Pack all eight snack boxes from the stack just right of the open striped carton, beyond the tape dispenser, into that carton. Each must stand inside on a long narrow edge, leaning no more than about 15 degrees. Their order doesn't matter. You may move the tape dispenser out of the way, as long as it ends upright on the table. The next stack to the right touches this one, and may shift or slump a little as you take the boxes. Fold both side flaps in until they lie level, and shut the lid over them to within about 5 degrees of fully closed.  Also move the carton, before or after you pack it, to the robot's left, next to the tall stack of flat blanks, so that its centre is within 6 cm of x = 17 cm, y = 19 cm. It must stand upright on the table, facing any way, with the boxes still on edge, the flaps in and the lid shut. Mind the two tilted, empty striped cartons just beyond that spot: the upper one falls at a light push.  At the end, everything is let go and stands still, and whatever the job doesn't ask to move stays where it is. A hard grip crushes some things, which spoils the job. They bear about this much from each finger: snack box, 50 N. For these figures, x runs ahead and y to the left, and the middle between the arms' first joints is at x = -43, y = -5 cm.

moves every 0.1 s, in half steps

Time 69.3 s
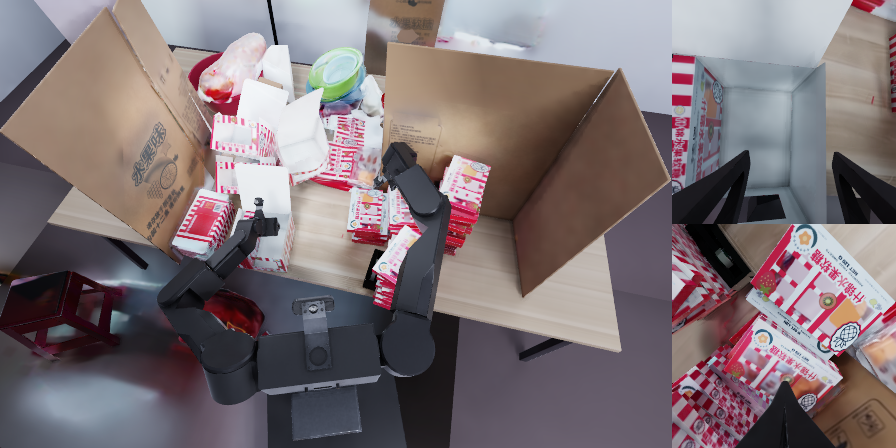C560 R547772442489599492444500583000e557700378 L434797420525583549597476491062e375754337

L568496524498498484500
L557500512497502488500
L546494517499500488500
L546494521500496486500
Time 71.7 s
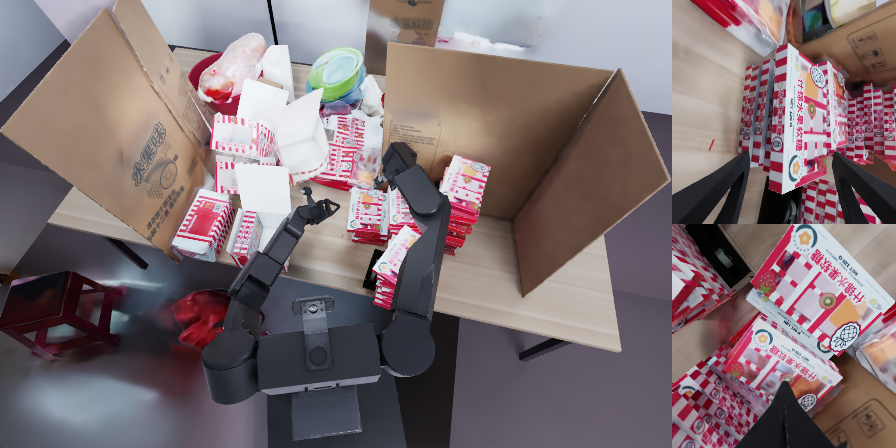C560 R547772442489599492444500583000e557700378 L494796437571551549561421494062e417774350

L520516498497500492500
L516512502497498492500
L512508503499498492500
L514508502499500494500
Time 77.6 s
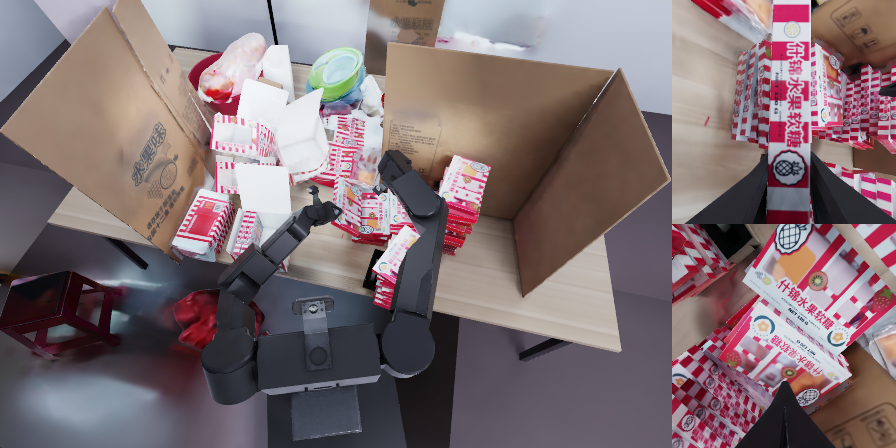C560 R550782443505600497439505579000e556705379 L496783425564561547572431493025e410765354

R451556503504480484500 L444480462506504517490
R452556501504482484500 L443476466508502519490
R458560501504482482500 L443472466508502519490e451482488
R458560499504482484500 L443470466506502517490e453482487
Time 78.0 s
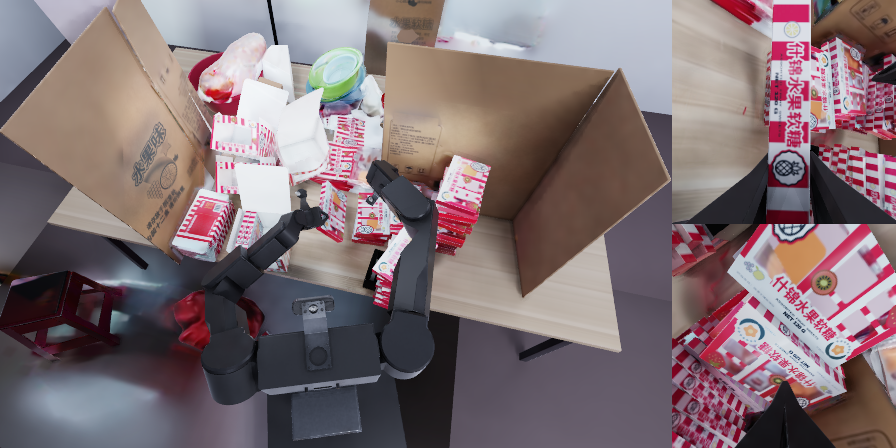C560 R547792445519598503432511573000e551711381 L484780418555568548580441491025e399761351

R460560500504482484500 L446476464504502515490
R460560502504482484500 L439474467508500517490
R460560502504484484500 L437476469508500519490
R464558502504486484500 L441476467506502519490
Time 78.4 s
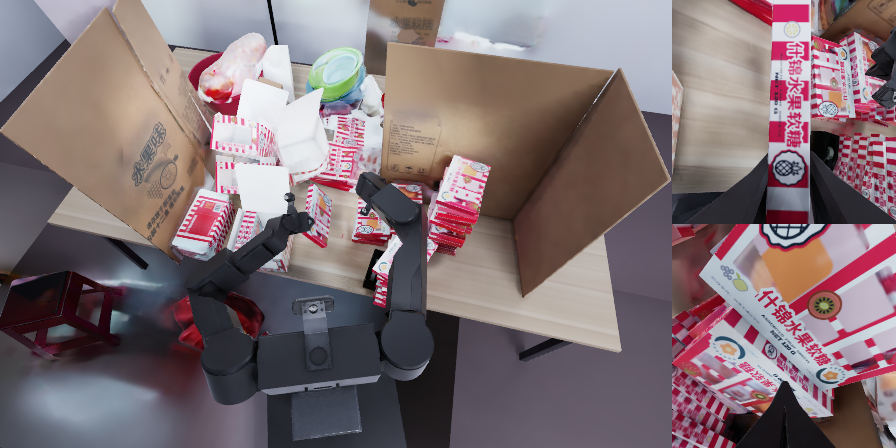C560 R542803445530595509426517565000e545719382 L471777411547573549587451490025e389756348

R475556503504490484500 L439476467506502519490
R483552504504492484500 L439476469506500519490
R488548503503494490500 L435482471506500519490
R488542501 L434484475506502519490
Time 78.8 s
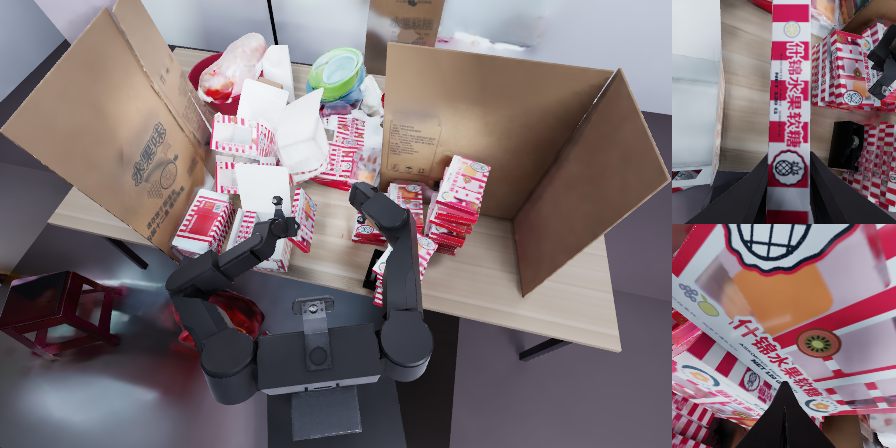C560 R540813445537592513424522561000e539726382 L458774405537578551592463489025e379748344

R492534501 L434486477506500519490
R492524501 L431490486508498519490e459476469
R488522499 L431496490508498519490e461480468
R489528493 L433506488504498517490
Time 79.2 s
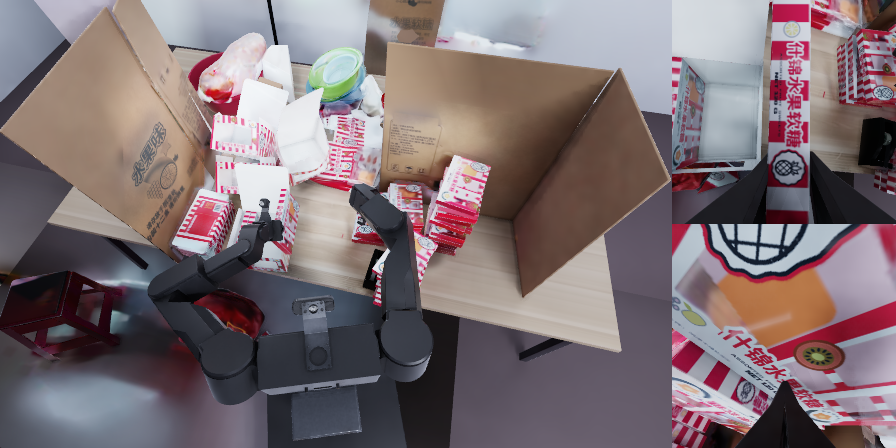C560 R541815446537592514425521562000e537729382 L445772402527579555596476488025e370742338

R485526488 L426510494504498519490
R484526484 L425506504506498519490
R480526482 L425506508508496519490
R474526479 L420510509506494519490
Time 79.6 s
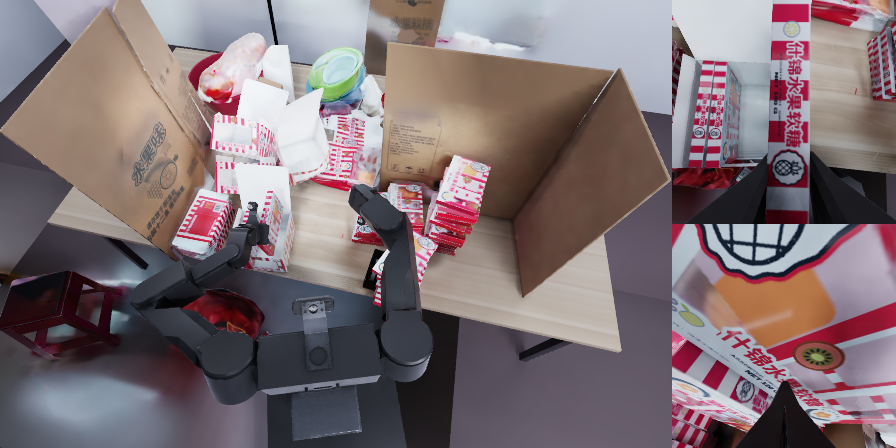C560 R541815447539591515425522563000e537729382 L431774401517580558598489486025e363738331

R467526474 L418514511506494521490
R459526469494498503500 L414512515508492521490
R449526466493496505500 L440508513503492512490e486498478
R442526463493496507500 L469506511500494504490e495506489
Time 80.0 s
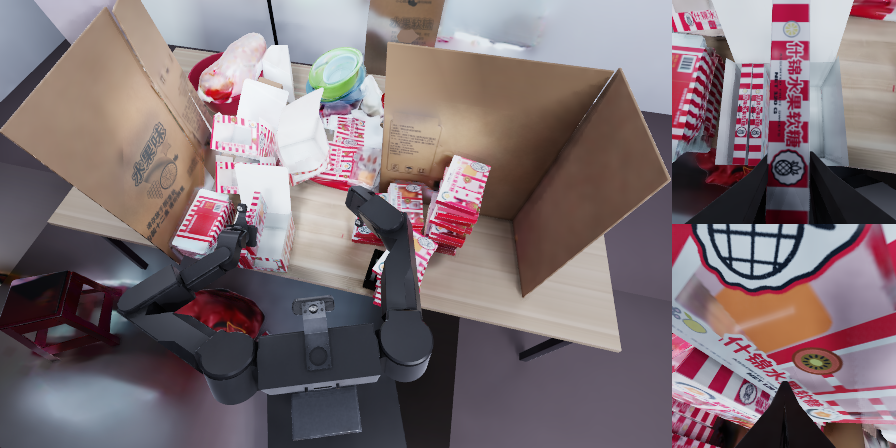C560 R539815445541590516427523564000e537729382 L420774402508578562599500487025e359735325

R438526461493496507500 L491504509
R438526461493496507500 L494516503
R438526461493494507500 L496516504
R438526459491494507500 L494514503
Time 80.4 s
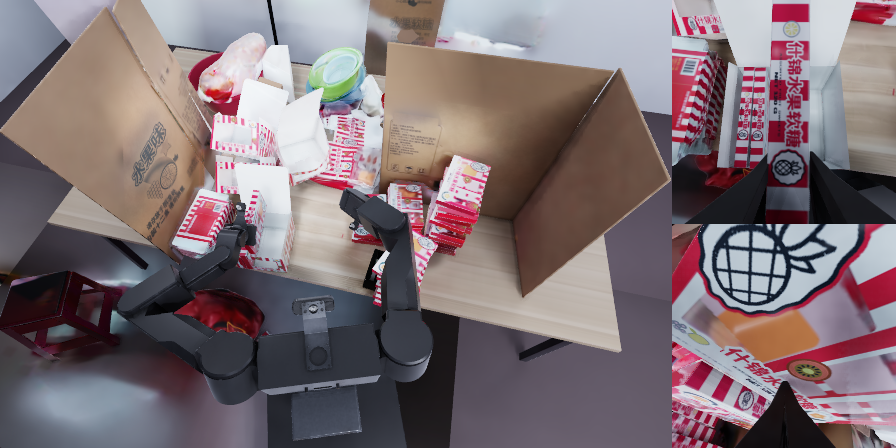C560 R533815441541590516427522564000e538730382 L419774403507578562599500488025e359735325

R436526459491494509500 L494510503
R436526459493496507500 L498504502
R434526458493496507500
R432526458491494507500
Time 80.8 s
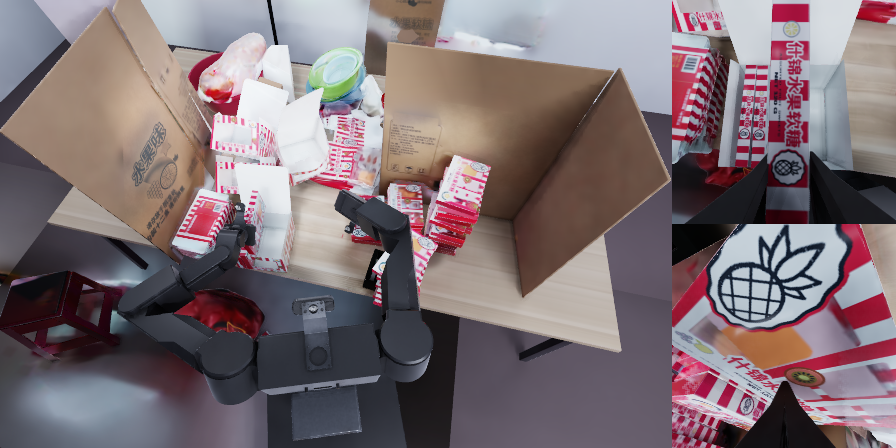C560 R529815438542590516427523565000e539731382 L418775403507579561599500489025e359735325

R428526458491494507500
R424526457493492507500
R430528462493492509500
R438528465491492509500e476506499
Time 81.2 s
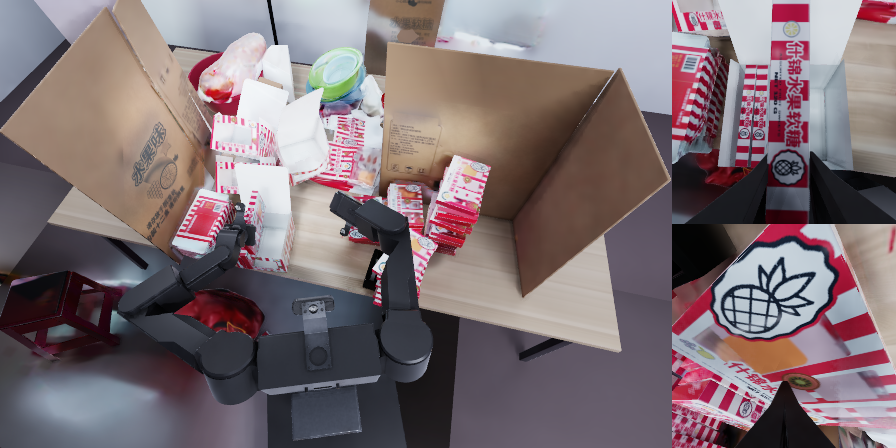C560 R525815435541590516427522565000e539732381 L418775403507579561599500489025e359735325

R447528468491494509500e476502499
R453526473491492507500
R460500477493492505500
R462474478493494505500
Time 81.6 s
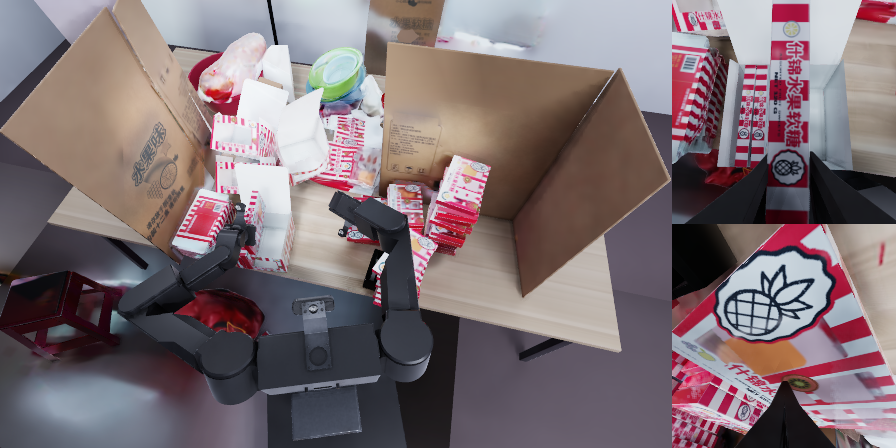C560 R522815433540591514426523563000e538729382 L419775403507579561599500489025e359735325

R475454485495494506500
R494440503500496504500
R511444511e516444504
R515460508e512452501
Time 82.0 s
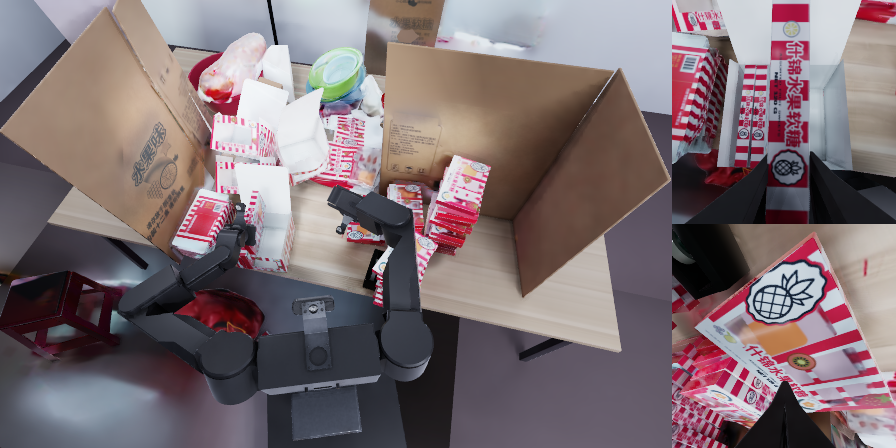C560 R521806432537592512425522562000e541723382 L419775403507579561599500489025e359736325

R517470506
R514476502
R512478503
R506482503
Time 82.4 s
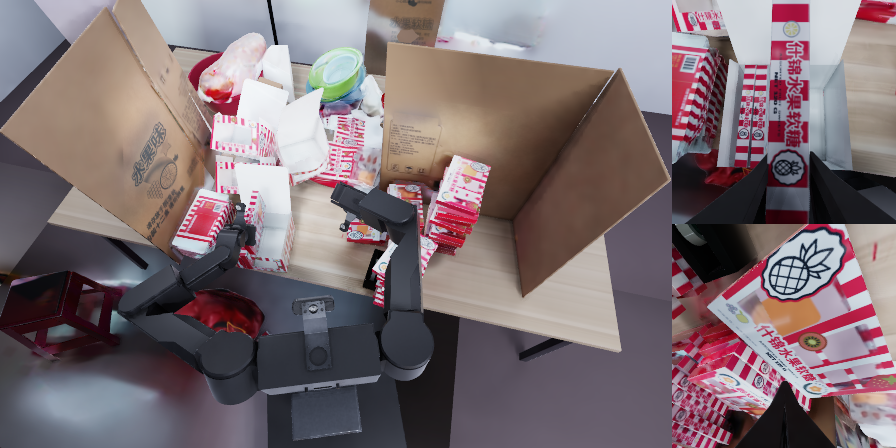C560 R524802432538592513424522562000e542718382 L419775403507579561599500489025e359736325

R506482503e498466500
R506484501e496464500
R515474510504498496500
R507480507
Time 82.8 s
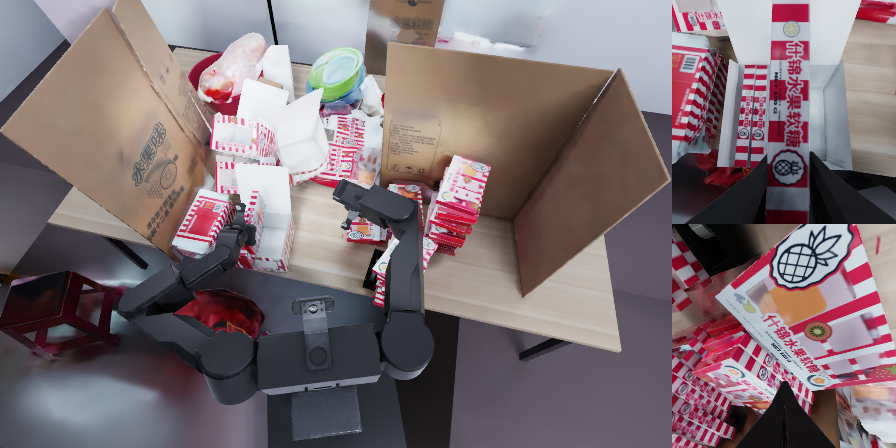C560 R526799433537592513424522562000e542714382 L419775403507579561599500489025e359736325

R502492498
R498496498e494488499
R496496500e492488499
R499490506
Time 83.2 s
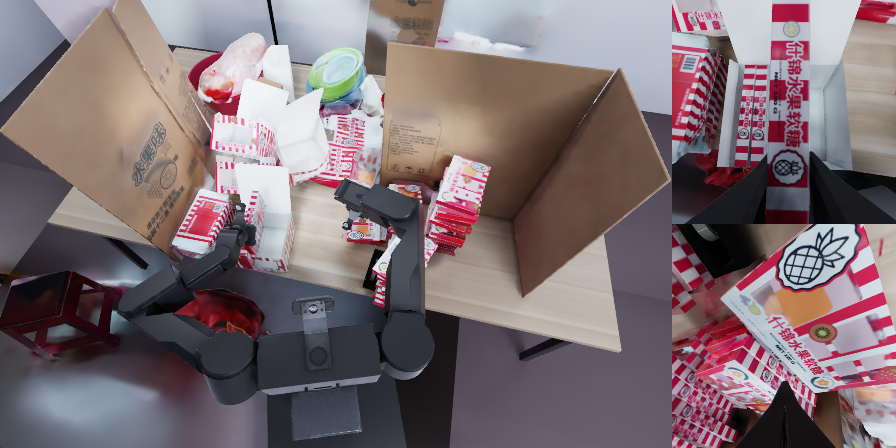C560 R526800432537592512425522562000e543712382 L419775403507579561599500489025e359736325

R493492505
R494494503
R494496503
R494496501
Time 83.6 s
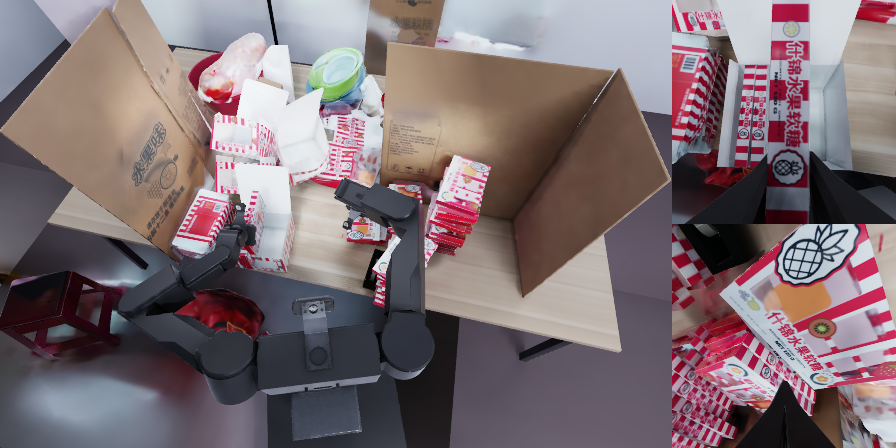C560 R526799433537592513424522562000e543712382 L419775403507579561599500489025e359736325

hold
hold
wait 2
R515486508497508512500 L499518506
R533470514491516523500 L498536514502502500490
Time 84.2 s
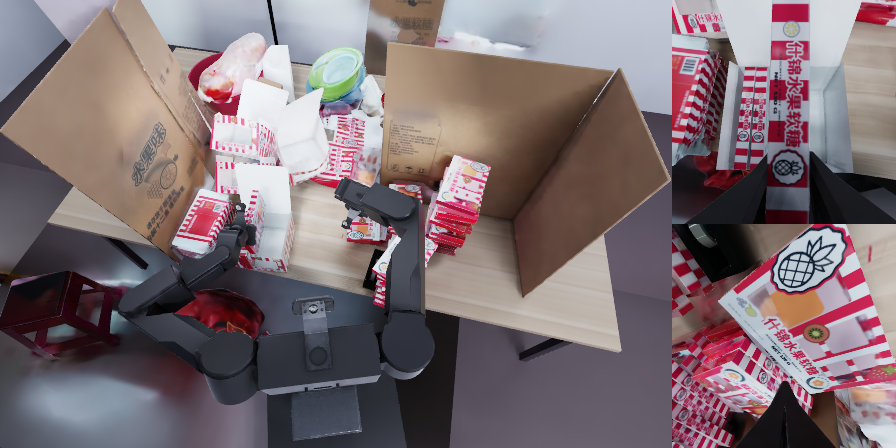C560 R524798432531595509424519562000e544710382 L419777404508578562599500488025e359736325

R557452527493522523500 L496548514
R583448535496526522500 L495546511
R581456533496526522500 L495536509
R573458530496526522500 L499534506
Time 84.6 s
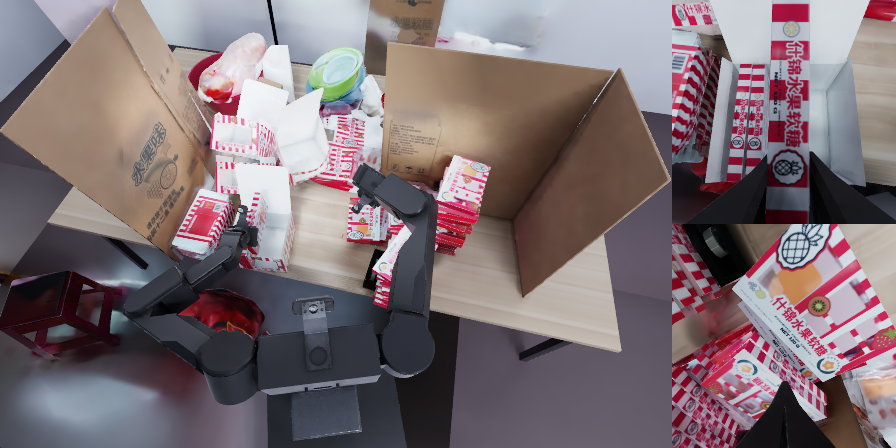C560 R533789435512599499430510570000e550703380 L418784407508578563599499488025e361740325

R571458530495526524500 L500534502
R573456532495526524500 L500538498
R577456533496526522500 L497526490
R577456533496526522500e527510497 L496514481
